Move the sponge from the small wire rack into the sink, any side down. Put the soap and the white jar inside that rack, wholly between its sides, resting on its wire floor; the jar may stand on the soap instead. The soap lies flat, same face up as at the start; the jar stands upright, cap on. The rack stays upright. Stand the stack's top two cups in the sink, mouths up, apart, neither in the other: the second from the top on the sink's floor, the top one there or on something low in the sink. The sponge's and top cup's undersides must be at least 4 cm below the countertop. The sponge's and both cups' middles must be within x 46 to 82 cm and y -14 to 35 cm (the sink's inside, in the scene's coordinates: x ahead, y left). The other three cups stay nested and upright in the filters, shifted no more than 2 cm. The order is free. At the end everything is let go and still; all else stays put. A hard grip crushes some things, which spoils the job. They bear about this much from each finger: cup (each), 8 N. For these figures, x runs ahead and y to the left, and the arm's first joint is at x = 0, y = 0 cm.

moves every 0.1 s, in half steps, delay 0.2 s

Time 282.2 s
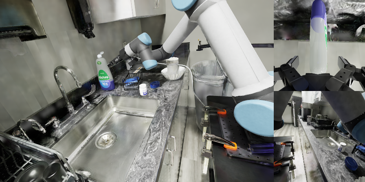C528 R449555467416544532465500406085

R504508501
R504510501
R503508503
R503508503
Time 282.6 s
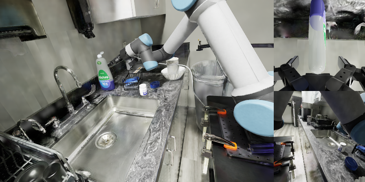C528 R449555467415542532465500406085

R501504501
hold
hold
hold
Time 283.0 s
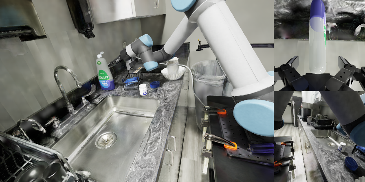C528 R450556467415542532465500406085

hold
R490502504
R477506509
R468508513
R461510515
R456512516
R454512516500498500500
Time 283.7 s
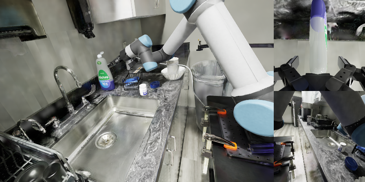C528 R447557469415542532465500406085

R455512515
R461510512
R465508510
R466508509
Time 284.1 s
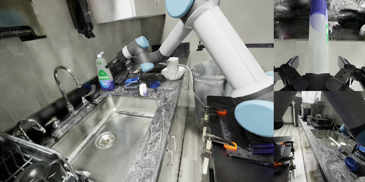C528 R443559471415542531465500406085

R468506507
R469506509500498500500
R470506507
R472506506
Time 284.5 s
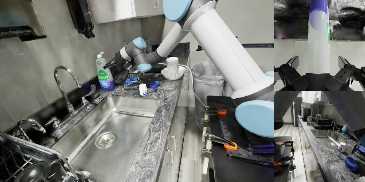C528 R439560472415542531465500406085

R475506506
R477506503
R480504503
R480504503
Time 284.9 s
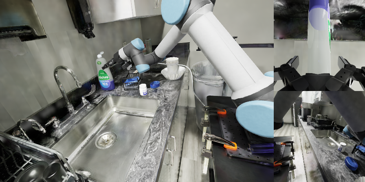C528 R436560474415542531466500406085

R482502502
R482502502
R484502502
R486502500
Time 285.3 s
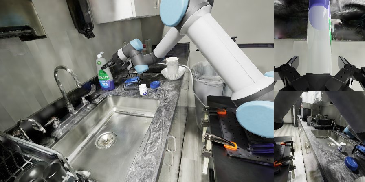C528 R435561474415542531466500406085

R486502500500498500500
R487502499
R487502499
R487502499
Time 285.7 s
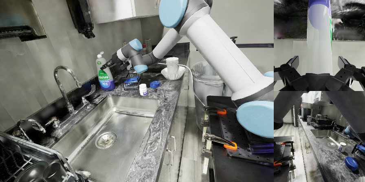C528 R434561475415542531466500406085

R487502499
R487502499
R487500499
R487500499
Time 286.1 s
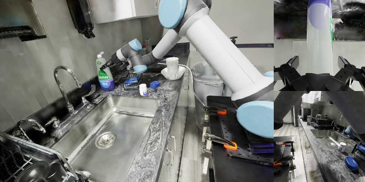C528 R433562475415542530466500406085

R487500499
R487502499
R490502499500498500460
R491500497500498500460
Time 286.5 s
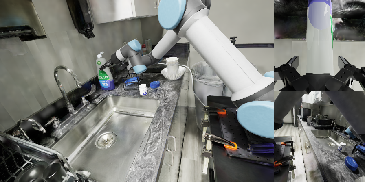C528 R432562476415542530467500406085

R493500496500498500460
R496498496
R496498496500498500460
R496500496500498500460
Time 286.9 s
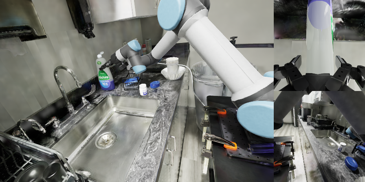C528 R431562476415542530467499406060

R496500496500500500460
R497500497500500500460
R499500499500500500460
hold
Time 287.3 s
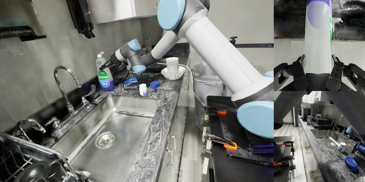C528 R431562475414542529467499405053

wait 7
R501494501
R501490501
R513490496
R523490491
R534490485
R539490483
R534490485
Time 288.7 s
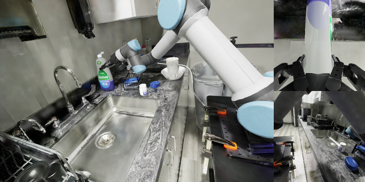C528 R432562474414543529467499405053

R525494491
R517498494
R510498498501500501533
R507498499501500501533
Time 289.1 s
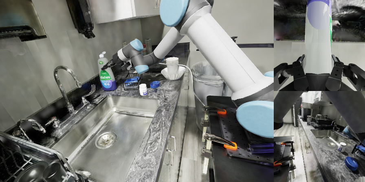C528 R435562473415543529467499405053

R506498500501500501533
R504498501501500501533
R504498501500500500531
R504498501500500500516
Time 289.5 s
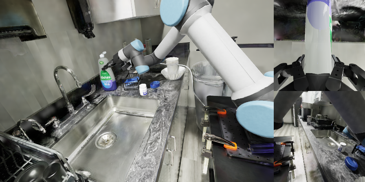C528 R436562472414542529467500405070

R504498501
hold
hold
R500496500
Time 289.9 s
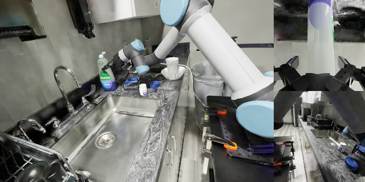C528 R436562473414542529467499405085

hold
hold
hold
hold
